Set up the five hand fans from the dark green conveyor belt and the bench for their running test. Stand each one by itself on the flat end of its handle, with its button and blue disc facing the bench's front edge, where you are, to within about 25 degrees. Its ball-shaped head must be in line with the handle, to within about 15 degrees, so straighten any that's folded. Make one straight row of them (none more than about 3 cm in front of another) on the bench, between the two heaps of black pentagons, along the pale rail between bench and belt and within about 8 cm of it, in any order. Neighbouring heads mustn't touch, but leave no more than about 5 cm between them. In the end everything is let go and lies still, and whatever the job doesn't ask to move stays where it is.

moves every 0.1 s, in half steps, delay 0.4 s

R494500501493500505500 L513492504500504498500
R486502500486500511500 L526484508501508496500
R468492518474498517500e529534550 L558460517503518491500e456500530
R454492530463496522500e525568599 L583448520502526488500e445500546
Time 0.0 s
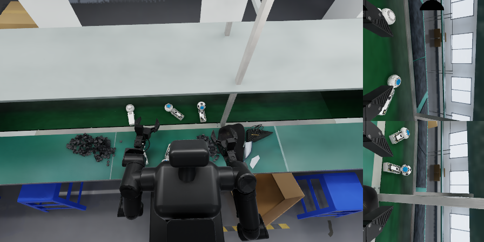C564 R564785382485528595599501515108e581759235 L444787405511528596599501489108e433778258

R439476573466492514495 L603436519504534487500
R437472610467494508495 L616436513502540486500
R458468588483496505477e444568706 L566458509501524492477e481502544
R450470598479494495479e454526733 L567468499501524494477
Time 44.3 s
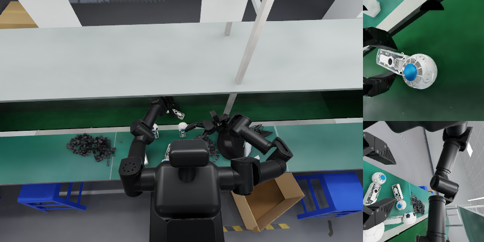C564 R505767356409523465470523593081e624741314 L492823428543590489526499597055e448742349

L500504498
L500504498
L500504498
L500504498
L500504498
L500504498
L500504498
L500504498
L500504498
L497490496
L497476496
L495456493
L494444489500500500460
L499462494502500500460
L504484499502502498460e482496501
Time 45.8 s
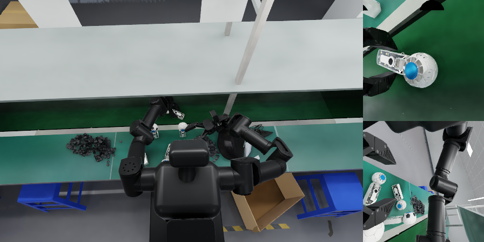C564 R505767356409523465470523593081e624741314 L491820426542590488526500597052e445744348

L502496500e489492504
L493496505
L499494504
L500494502
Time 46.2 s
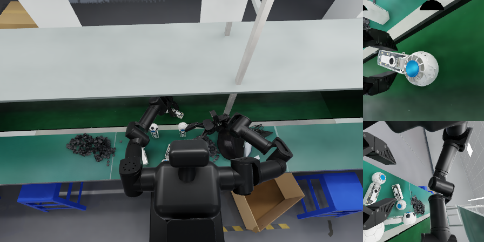C564 R505767356409523465470523593081e624741314 L492815425544589488526500597052e440745347

L502496500
hold
hold
hold
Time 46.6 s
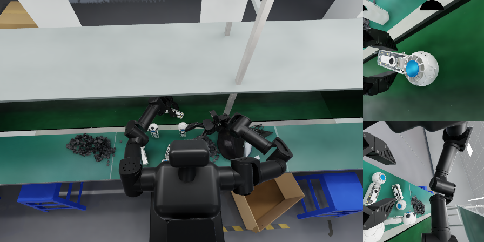C564 R505767356409523465470523593081e624741314 L491815425543590488526500597052e439745347

hold
L492492501507500495490
L486486502514502487490
L461476507528502475490
L445466509541504465490
L410462519551500465490
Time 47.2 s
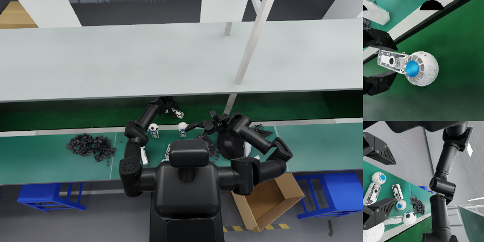C564 R505767356409523465470523593081e624741314 L490814425544589490526498596052e435746345

L395462526557498468490
L384470522555494478490e433532418
L383478514551492487490e453528427
L384482485549492500490
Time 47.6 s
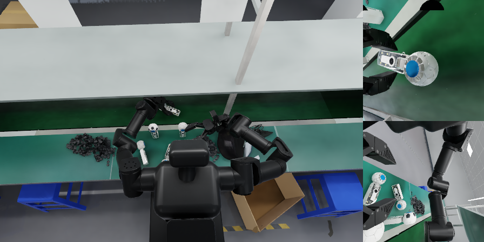C564 R505767356409523465470523593081e624741314 L479806429563577513524465590052e419753334

L371488459549490512490
L386496426545494527490
L401504409541496538490
L422506398538500546490e434456361
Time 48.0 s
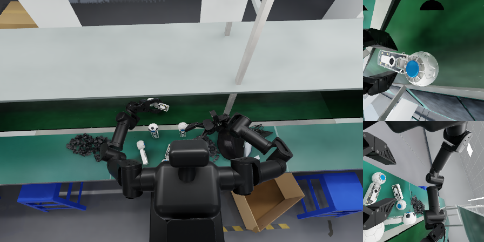C564 R505767356409523465470523593081e624741314 L455800432568559544516430570052e402756316

L433512390533502551490e449446367
L466510392530506556490
L490514394526506560490
L510512401524510559490
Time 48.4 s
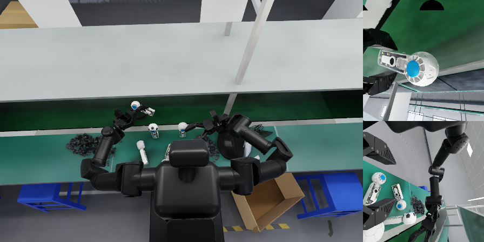C564 R505767356409523465470523593081e624741314 L432799417550556566534417545052e387750291

L508516405522510559490
L505514420520510559490
L504518426518510560490e520496438
L503516445517508552490e519502454
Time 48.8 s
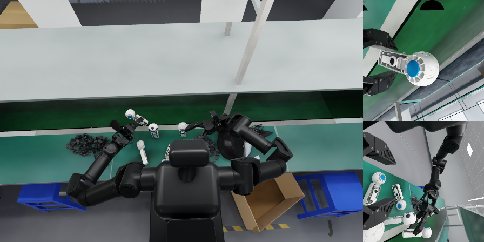C564 R505767356409523465470523593081e624741314 L427801397527558577571434525052e382743269

L505518457513506542490
L506512475509506527490
L505510481505504515490
L499504492501502508490
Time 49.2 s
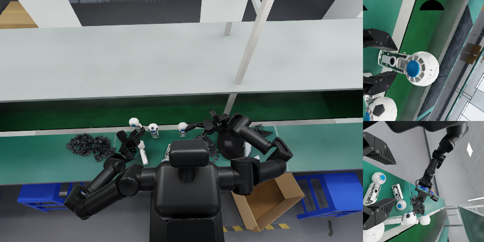C564 R505767356409523465470523593081e624741314 L426804384508554584594469511052e384741257

L499504496
hold
hold
hold
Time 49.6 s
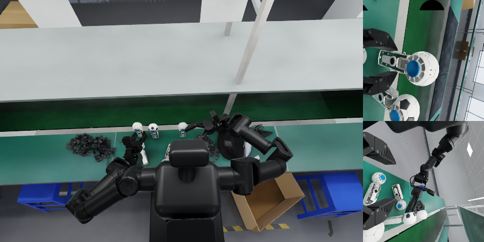C564 R505767356409523465470523593081e624741314 L427805380503551586598482507052e385741254

L498508498502498502506
L498516498
L500522498
L500520500
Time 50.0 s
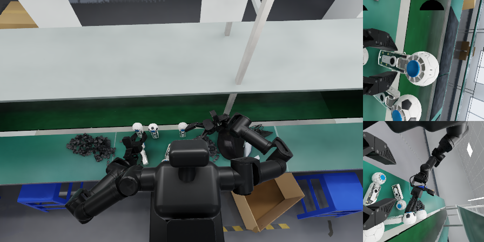C564 R505767356409523465470523593081e624741314 L427806380503551586598483507052e386741254

L500516500
L500514500
L500506502
L500504500
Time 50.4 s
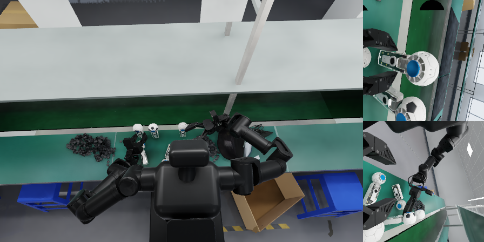C564 R505767356409523465470523593081e624741314 L427809380502550586598483507052e387743254

hold
hold
hold
hold
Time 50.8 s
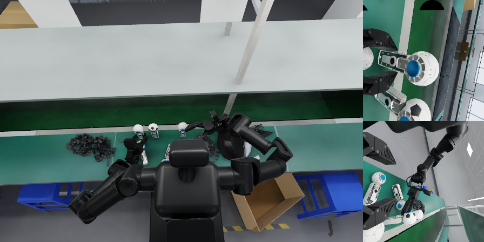C564 R505767356409523465470523593081e624741314 L427811380502550586598483507052e388744254

R492500499506502499500 L500502500500498500520
R484500501512502500500 L500502500500498500520
R476500500520500499500 L498490488500500500515
R470502505526500498500 L496478476498500500506
R480498503520498501500 L498452454
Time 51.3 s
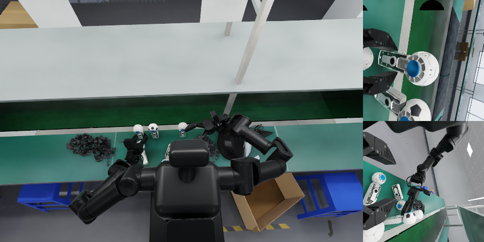C564 R505767356409524466471522593081e624741314 L427811380502550587598483508055e388744253

R494500501514500502500 L499432435
R500502500506500501500 L512452441482490499500
L523474454463482496500
L546478462458482493500
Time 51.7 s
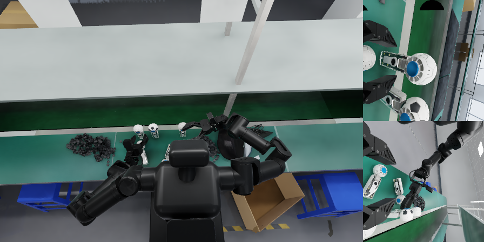C564 R500768357409529470471507595081e623742315 L426806375501550586598483508070e386739251

L552484459456482493500e481516554
L551488429448488493492
L544488401444490491492
L515492408451498496493
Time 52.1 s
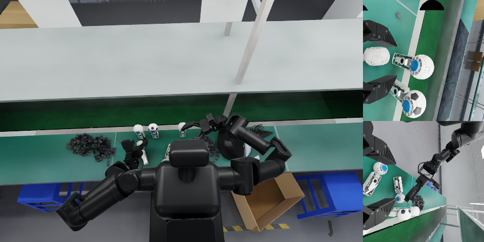C564 R500768357409530471471504596081e623742314 L430801362492573568595485527070e382730251

L495496422459508497500
L484498452472506501500
L486500476484504503500
L496500489492504501500
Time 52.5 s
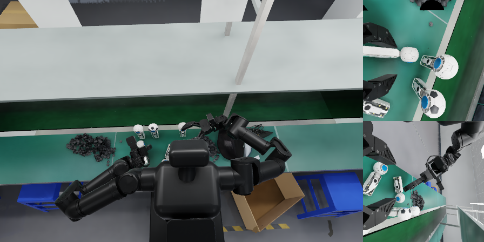C564 R500768357409530471471504596081e623742314 L437801342495594534593492536063e379728257

L497500496
hold
hold
hold
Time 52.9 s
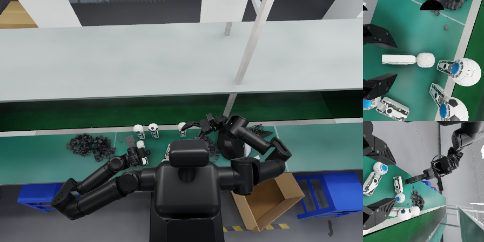C564 R500768357409530471471504596081e623742314 L436800337495597524594496534062e378726257

L498514500
L498528502
L497550505
L497566509
L499570506
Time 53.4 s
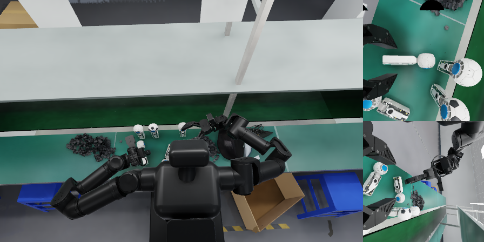C564 R500768357409530471471504596081e623742314 L435801337495597524594496534062e378726259

L499568504
L500552500498500500460
L498534498498500500460
L500516500500500500460
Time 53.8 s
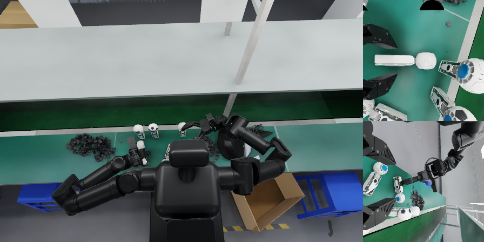C564 R500768357409530471471504596081e623742314 L435813340495597524594496534062e376725264

L498506500500500502466
L500502500500500500470
L500500500500500500470
L500484500500500500470
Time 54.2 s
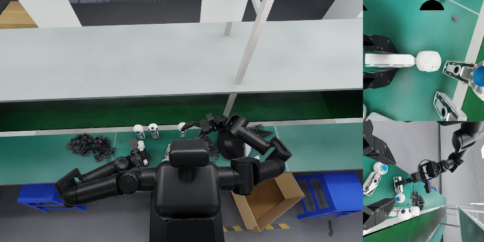C564 R500768357409530471471504596081e623742314 L435820340495597524594497534032e375725271

L500466500
L518444501507516491490
L533434501511532482490
L534436496516544473490
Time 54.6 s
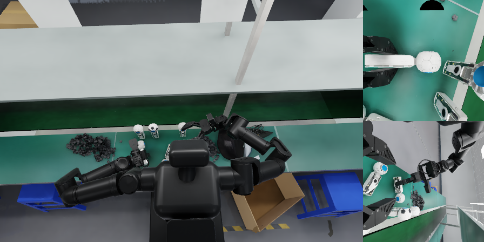C564 R500768357409530471471504596081e623742314 L435819340495597523594497534032e375725268

L534442494521554468490
L525454490523554470490
L528458487525554469490
L538462483525554467490
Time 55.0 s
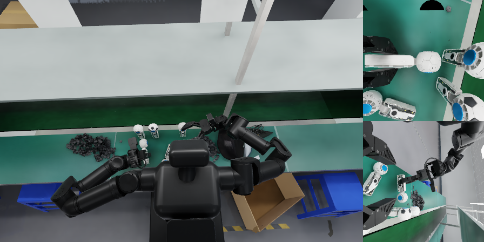C564 R500768357409530471471504596081e623742314 L443807338515595528598481512032e379725257

L547462480527556465490
L559464476530558462490e522510472
L570464472534560460490e510504488
L583472476537560457490
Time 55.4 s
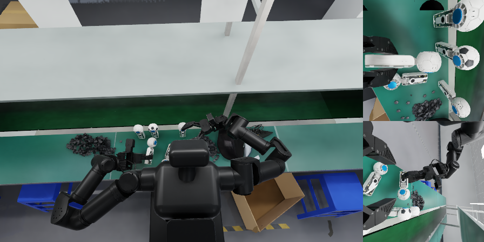C564 R500768357409530471471504596081e623742314 L450799336548582531587461469032e384726245

L585482486535552457490
L589492511537540457490
L595498533542532458490
L578506554544516462490
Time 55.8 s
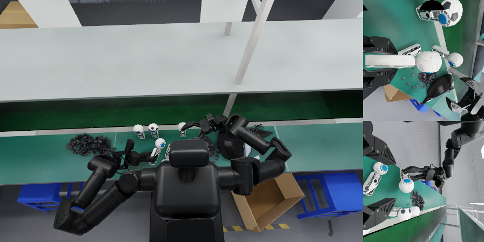C564 R500768357409530471471504596081e623742314 L463792332578558522553455428031e386730245

L557510572549504463490
L538512571546492470490
L527512564543482479490
L516514544526486487490
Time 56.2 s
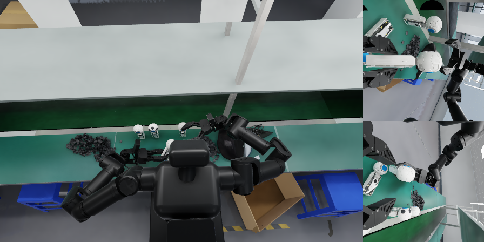C564 R500768357409530471471504596081e623742314 L480790338595527515523471407031e387743257

L509516531511492494490
L503506518
L503500506
hold
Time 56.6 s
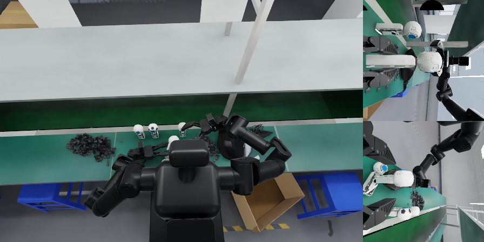C564 R500768357409530471471504596081e623742314 L486794351596505528528495404031e399762261

L502496500
L502496500
L502496500
L502496500
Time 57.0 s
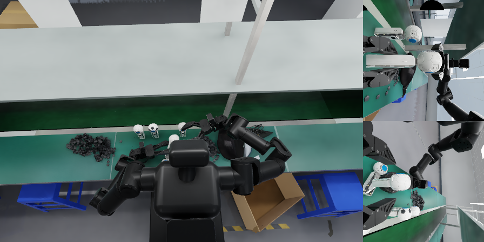C564 R500768357409530471471504596081e623742314 L486794352596504529529496404031e402765261

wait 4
R483504495
R466508490500496498500
R442514479502494498500
R427516476
R439512476500496500460
R458508481500496500460
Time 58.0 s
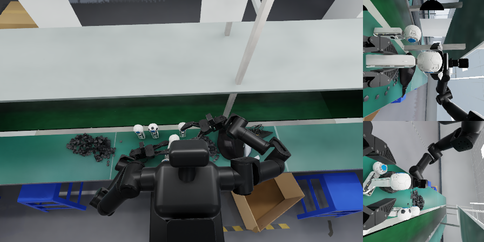C564 R497769356409530470470505595081e621744316 L486794352596504529529496404031e402765261

R481504495502500500460
R495502497500500500460
R497502496500500500460
R497502496500500500460
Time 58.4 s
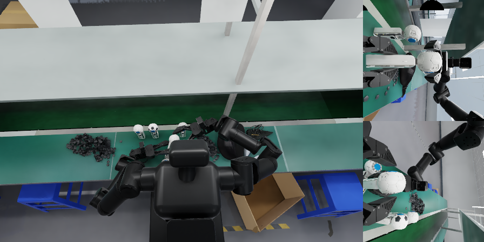C564 R485772352410531469468504595054e615749319 L486794352596504529529496404032e402765261

R497502496500500500460
R499502496
R499502496
R499502496
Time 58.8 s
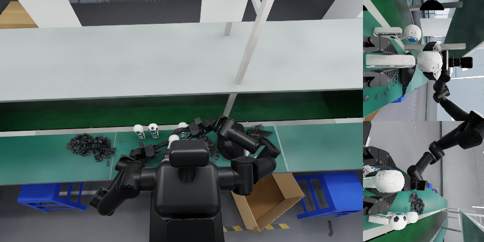C564 R485772353410531469469504595052e614750319 L486794352596504529529496404032e402765261

R499502496
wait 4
L500500500500500500531
L500500500500500500531
L500502500500500500527
R501494506 L500506498498502500512
R501494506 L500506498
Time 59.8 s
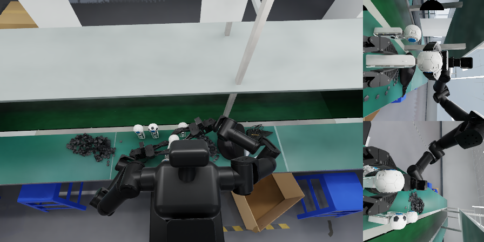C564 R485773352410531469468504595052e614750319 L486794353596504529529496404041e402765261

R501494504 L500504498
R501496504 L500504498
hold
L483502493
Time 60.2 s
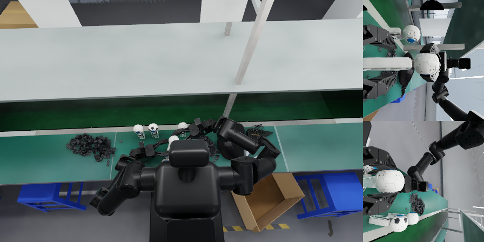C564 R485773352410531469468504595052e614750319 L486794353596504529529496404061e402765262

L468500489
L434496483
L412490474
R494500515501504496490 L430490469516510522500
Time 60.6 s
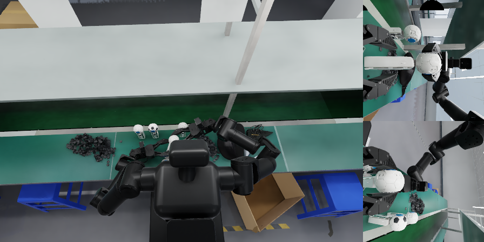C564 R485772352410531469468504595052e614750319 L485794352596504528528496404061e401763261

R489500528503508491490 L458486467529524540500
R474500559504516489490 L478476465540534542500
R461500584506520485490 L489480461544538541500
R458510596506522485490 L496484462544540535500
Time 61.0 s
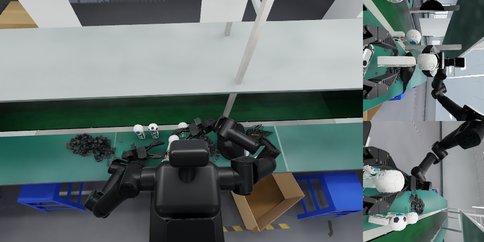C564 R485773353410532470470505595052e613750321 L472793347596509526526501403061e396758260

R458518596508524485490 L496486464548542532500
R466542575506518487490 L499490472551542528509
R472550551504512489490 L501488480553540526509
R485550529501508492490 L504490489555538525513
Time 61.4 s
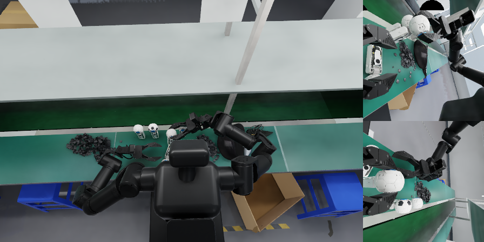C564 R478774369411542483483504599052e607750327 L469790338594533506494533406061e387749263

R492532514501504496490e481516497 L509490494557538523509
R497516507e489514494 L513494504559536523512
R498508498 L514498510559534523508
L519498517561532522510
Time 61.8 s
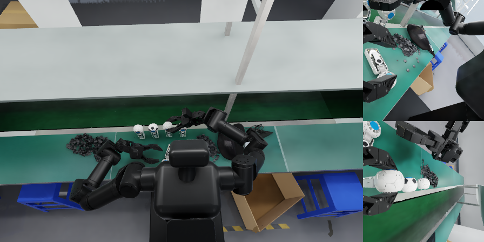C564 R473783381413549494494502600052e600752332 L469789333585552495459560431070e385748269

L520500521561530524507
L522502525560528528506
L522508525560526530500
L524510522558526533500
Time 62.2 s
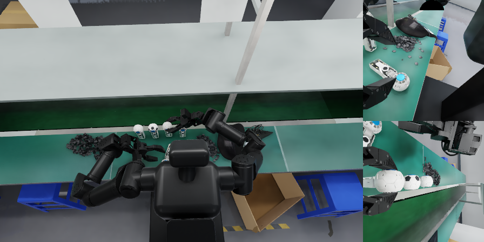C564 R473784382414550495495501600052e598753332 L471791335571570503432570479083e386751274

L524514520555524535500
L521518517553522540500
L520520511552520542500
L519520503541518538500
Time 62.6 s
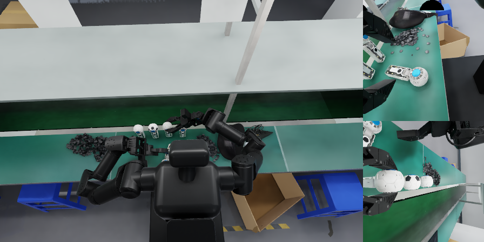C564 R473785382414550495495501600052e598754332 L473794341556580521417554515088e390756277

L518518497532514533500
L513514496520510523500
L515508491510508512500
L504504499505502507500
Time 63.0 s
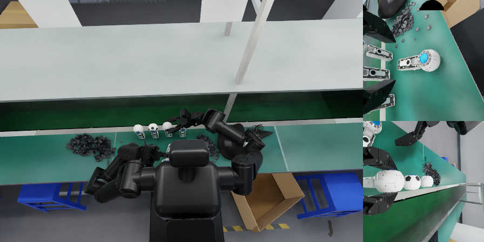C564 R473785382414550495495501600052e598754332 L474800345532582547409511541088e396763279

L506500497
L504498499
hold
hold
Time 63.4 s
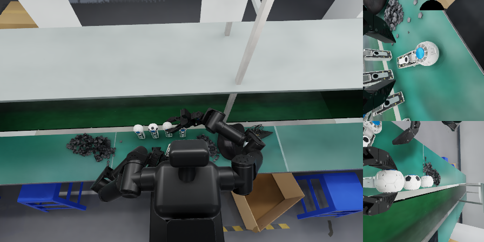C564 R473785382414550495495501600052e598754332 L476802344525581553410500544088e400766280

R500506502500500500506
R502514502500502502500
R502518500
R502522500498500502500
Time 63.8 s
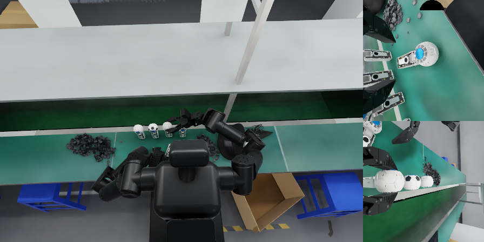C564 R473785382414550495495501600052e598754331 L476802344525581553410499544088e400767280

R502518502
R502516500
R499508496
R497506496
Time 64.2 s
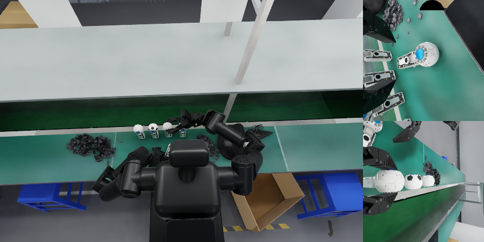C564 R473788382413549496496501600052e598755330 L476802344526581553410500544088e400767280

hold
hold
hold
hold
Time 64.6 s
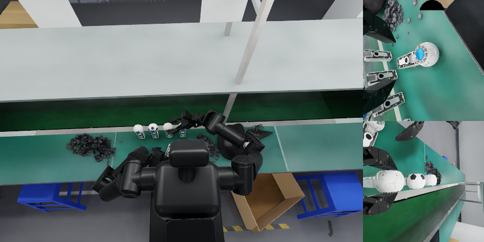C564 R473790383413549496496501600052e598755330 L476802344526581553410500544088e400767280

R500502498500500500517 L501512504
R500502498500500500517 L503524508
R508492501500500500513 L504548513500502500500
R518482501500500500505 L507564519
R537462506 L507570517
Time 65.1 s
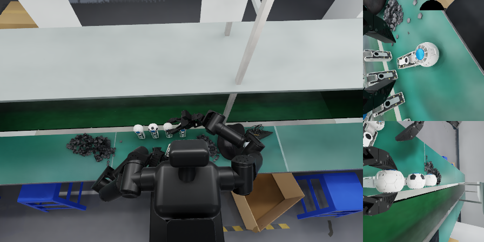C564 R473790382413549496496501600055e598755330 L477802345526581553410500544088e401767279

R552446507 L508566513
R554444509 L507550507498500500460e498498498
R550450508 L505534503498500500460
R536464506 L500518502498500500460
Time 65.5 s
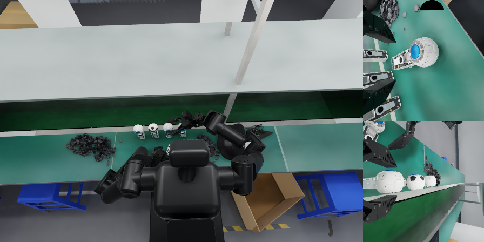C564 R478785382413548495495502600068e602753329 L478815350527580554411499545088e403769277

R523474506 L498506500498500500460
R511488502 L498502500500500500460
R507494503 L498504500500500500460
L496504499500500502460
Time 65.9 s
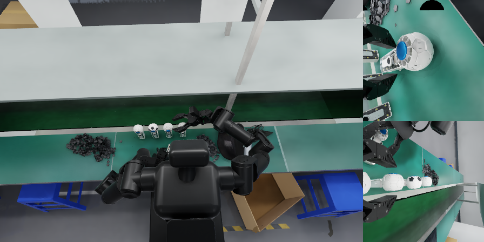C564 R486777383413548496496501600068e607749328 L480820351527580553411500545055e404769276

L496502499
L496502499
L498502498
L498502498
